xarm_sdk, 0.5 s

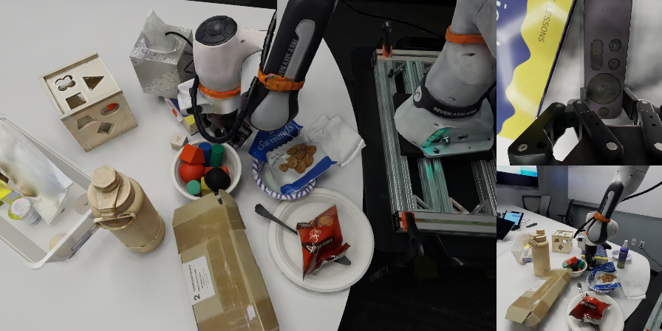R 469 57 11, 0 0 -100, -86 51 0, 47. Camera 384 514 776, 3 -46 -89, -100 -7 1
arm.set_servo_cartesian([468.6, 56.8, 10.6, -179.9, 0.1, -120.5])
arm.set_gripper_position(445)

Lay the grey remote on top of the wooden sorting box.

arm.set_servo_cartesian([462.3, 51.6, 41.2, -179.9, 0.1, -120.4])
arm.set_gripper_position(63)
